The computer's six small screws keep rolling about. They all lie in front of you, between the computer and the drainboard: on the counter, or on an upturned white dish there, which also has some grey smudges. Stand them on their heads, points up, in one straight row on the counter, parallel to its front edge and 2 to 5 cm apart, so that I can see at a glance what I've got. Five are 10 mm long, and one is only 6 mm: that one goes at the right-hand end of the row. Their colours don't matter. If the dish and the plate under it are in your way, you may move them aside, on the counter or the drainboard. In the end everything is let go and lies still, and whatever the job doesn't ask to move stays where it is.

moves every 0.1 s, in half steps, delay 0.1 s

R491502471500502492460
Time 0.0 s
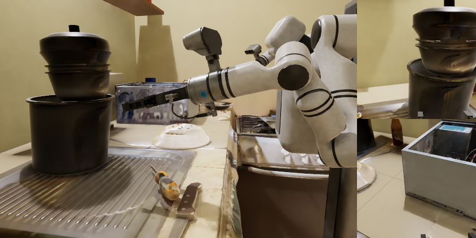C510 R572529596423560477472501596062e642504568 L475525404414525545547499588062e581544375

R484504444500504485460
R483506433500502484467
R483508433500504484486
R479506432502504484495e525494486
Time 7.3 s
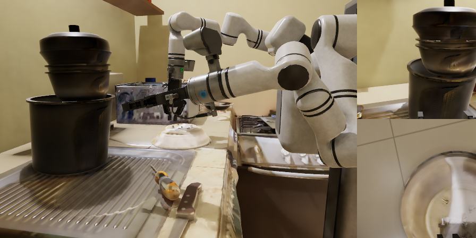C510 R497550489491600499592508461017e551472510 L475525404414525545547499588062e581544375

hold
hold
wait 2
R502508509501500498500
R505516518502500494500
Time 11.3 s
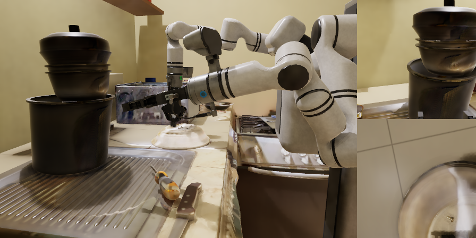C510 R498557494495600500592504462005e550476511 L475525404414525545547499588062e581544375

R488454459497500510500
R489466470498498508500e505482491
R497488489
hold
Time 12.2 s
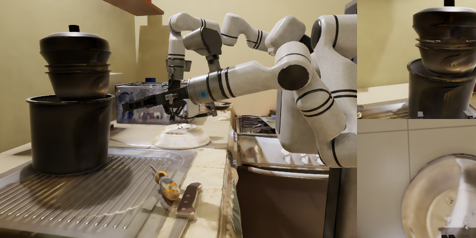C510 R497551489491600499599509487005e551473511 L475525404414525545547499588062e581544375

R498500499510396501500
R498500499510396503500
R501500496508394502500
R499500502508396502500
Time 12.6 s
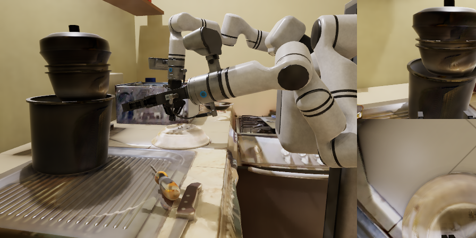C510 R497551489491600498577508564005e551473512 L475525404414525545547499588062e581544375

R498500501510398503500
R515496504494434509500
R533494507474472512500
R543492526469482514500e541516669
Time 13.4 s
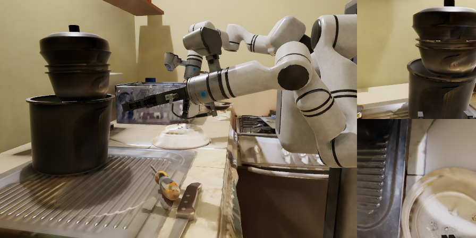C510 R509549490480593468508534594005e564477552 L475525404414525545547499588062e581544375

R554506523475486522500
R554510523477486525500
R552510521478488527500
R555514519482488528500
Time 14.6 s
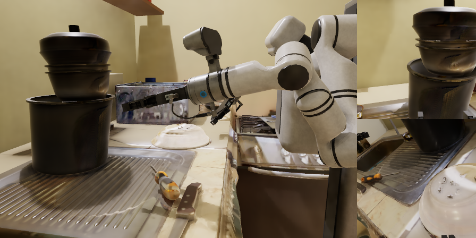C510 R535556498443550434449541575005e633511569 L475525404414525545547499588062e581544375

R516522502497506534500
R510520503499508535500
R505520504499508535500
R504520501499510535500
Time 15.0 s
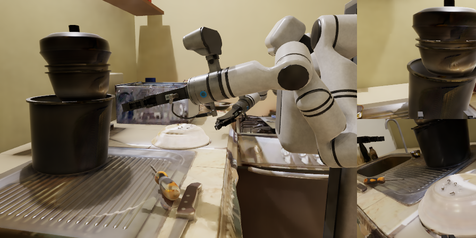C510 R538561499431534436440523577005e648525550 L475525404414525545547499588062e581544375

R500518500499510533500
R498508499497506520500
R496506499499506518500
R498508499504506524500
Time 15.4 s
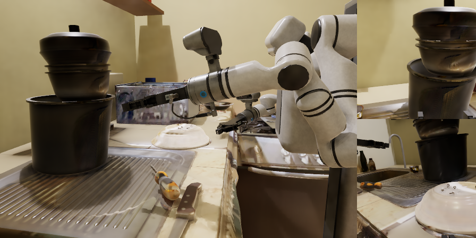C510 R538564499423520440440508579005e652534534 L475525404414525545547499588062e581544375

R498508499500508523500
R498502501499504512500
R498504499
R498506499
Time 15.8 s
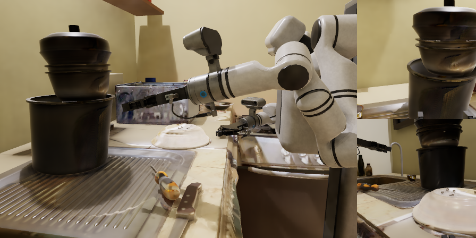C510 R538566499419511442442500581005e651537526 L475525404414525545547499588062e581544375

R498506499
R498504499
R498504499
hold
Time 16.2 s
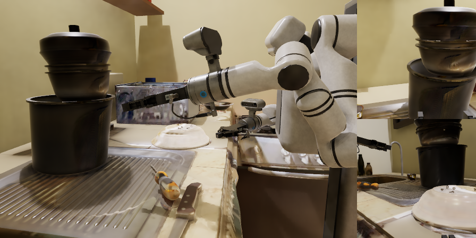C510 R538568499419511442442500581005e650538526 L475525404414525545547499588062e581544375

hold
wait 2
R500502500
R500504500
hold
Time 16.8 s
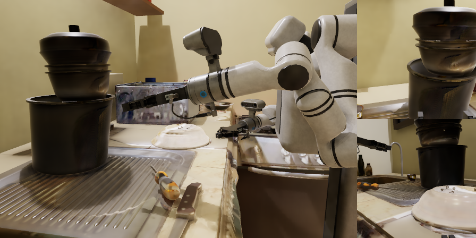C510 R538568499419511442442500581005e650538526 L475525404414525545547499588062e581544375

hold
hold
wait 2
R500502500500500500514
R500502500500502500511
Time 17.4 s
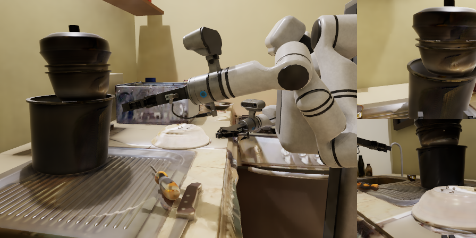C510 R538568499419510442442500581007e650538526 L475525404414525545547499588062e581544375

R499502502500502500507
hold
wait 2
R501494502
R503484505
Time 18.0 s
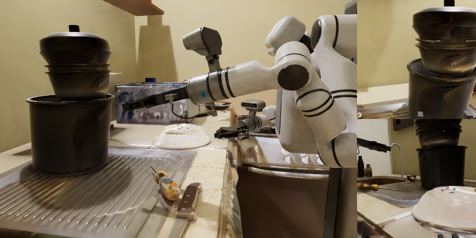C510 R538568498419510442442500582015e650538526 L475525404414525545547499588062e581544375

R504476501500496484500
R503470497502492469500
R502466492507488467500
R503466490508488465500
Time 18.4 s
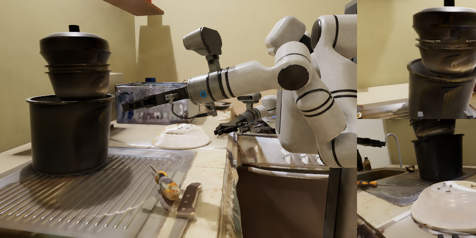C510 R538565500422524442442511581015e652532535 L475525404414525545547499588062e581544375

R501464488509488465500
R499466487511488466500
R496468484513488466500
R494470484515488467500
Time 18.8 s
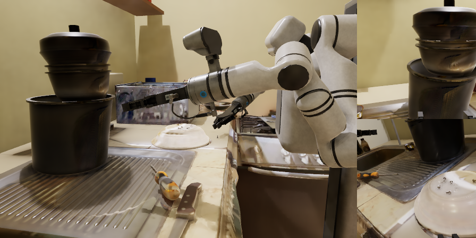C510 R537558499435546440445526579015e643517560 L475525404414525545547499588062e581544375

R493474481517490467500
R489476480520492466500
R485478479522492466500
R479478480521494468500
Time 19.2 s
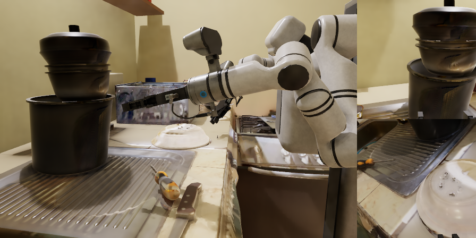C510 R534554497451567444452533581015e618501575 L475525404414525545547499588062e581544375

R477482477523498469500
R475482477523498469500
R472484472525498469500
R471488469527502470500
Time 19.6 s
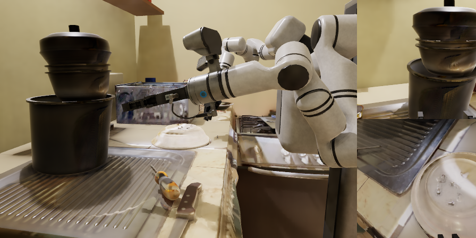C510 R528551494469585457461530587015e588487571 L475525404414525545547499588062e581544375

R472492465528502472500
R476496466528502474500
R490498475517500484500
R496500478516500488500
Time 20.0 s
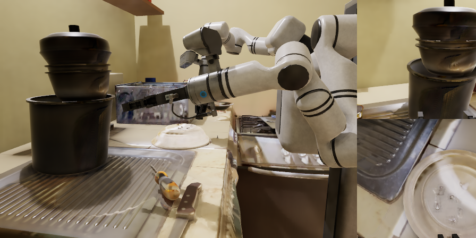C510 R520550490483595474470520593015e565478554 L475525404414525545547499588062e581544375

R495506488519504482500
R493502481519502484500
R500502484513500489500
R502502486511500491500
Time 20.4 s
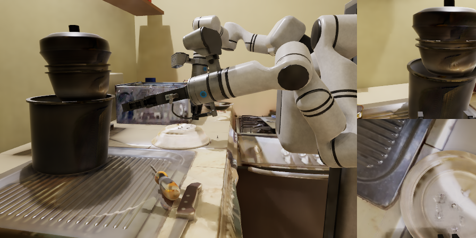C510 R517550488490599486475511596015e557475541 L475525404414525545547499588062e581544375

R502504492511500491500
R503504490511500491500
R502506492511500491500
R502506492513500491500
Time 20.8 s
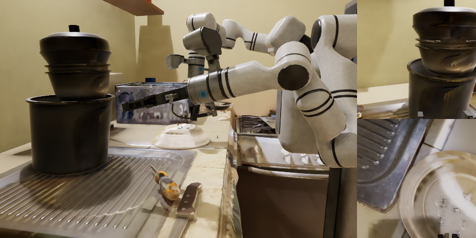C510 R515550487495600493477505597015e553474531 L475525404414525545547499588062e581544375

R502504492513502491500
R506502491506500493500
R510502494
R511502499
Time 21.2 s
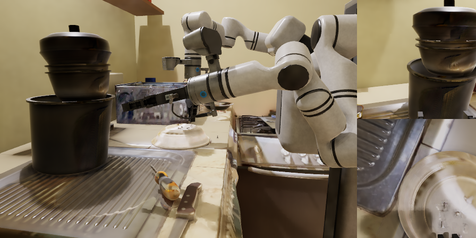C510 R514551486498600499479500598015e552474524 L475525404414525545547499588062e581544375

R511502499
R511502499
R507502498
R504500499
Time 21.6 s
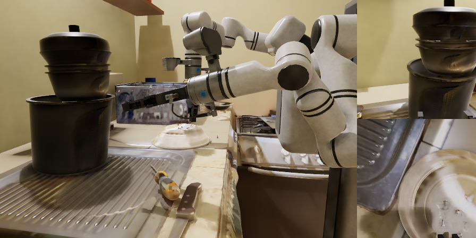C510 R515551485499600499478501598015e552474524 L475525404414525545547499588062e581544375

hold
hold
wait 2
R490510497
R481520495
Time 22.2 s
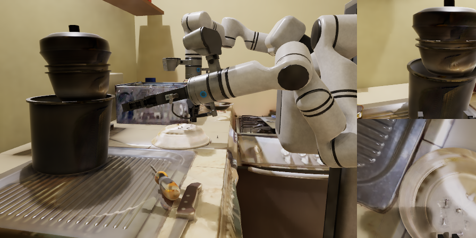C510 R515551485500600499478501598015e551474523 L475525404414525545547499588062e581544375

R475524493
R475524493
R485520494
R495516496
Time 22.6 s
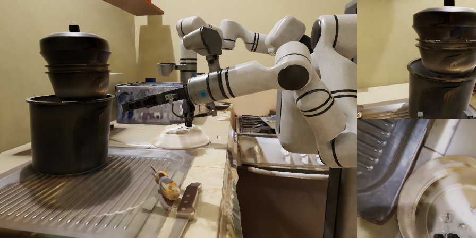C510 R511555484500600499478501597015e551477519 L475525404414525545547499588062e581544375

R498512499
R498510501
R499506502
R499504502
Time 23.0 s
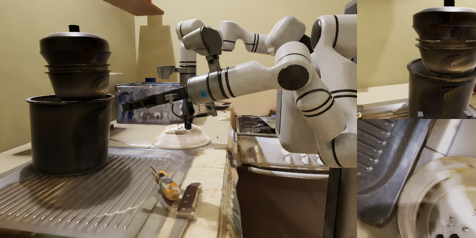C510 R510557484500600499478501597015e550478519 L475525404414525545547499588062e581544375

R498504501500500500490
R498504501500500500490
R500504500500500500495
R500502500
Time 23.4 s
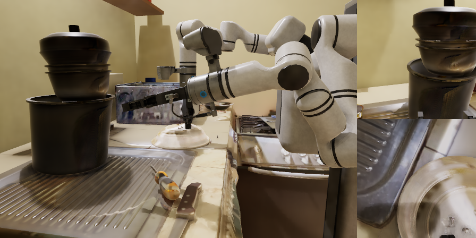C510 R510557484500600499477501597005e550478519 L475525404414525545547499588062e581544375

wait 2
R500494500500500500506
R500486500
R519468507500484500500
R538454512500468500500
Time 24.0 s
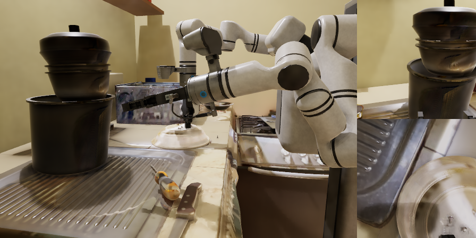C510 R511556484500600500475500597005e550477519 L475525404414525545547499588062e581544375

R528468512500480500500
R507488506
hold
hold
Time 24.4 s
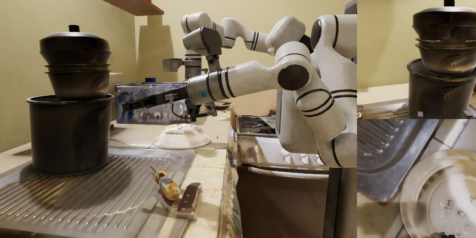C510 R515551486500600500465500594005e552475526 L475525404414525545547499588062e581544375

hold
R512494509487496509500
R524492519472494517500
R531494538468496520500
R535496541469496521500
R536498541471496523500
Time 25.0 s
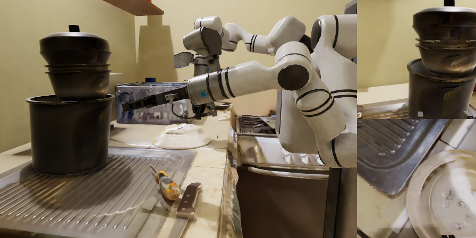C510 R520550488489597481459513590005e561477547 L475525404414525545547499588062e581544375

R536500541471498523500
R538506544473498524500
R538510544472500526500
R538514542474500526500
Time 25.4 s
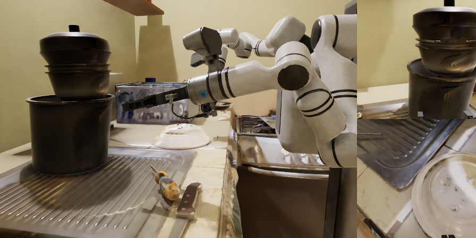C510 R527549494473587459451524584005e583484569 L475525404414525545547499588062e581544375

R537518539476502527500e659566541
R534522534478504527500e660574515
R535526530478504527500
R531526525479504530500
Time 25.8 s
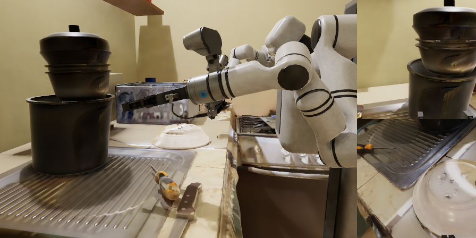C510 R534552501456571445443525578005e615497575 L475525404414525545547499588062e581544375

R526526519479508530500
R519526514481510532500
R515526514481510532500
R509524511483510533500
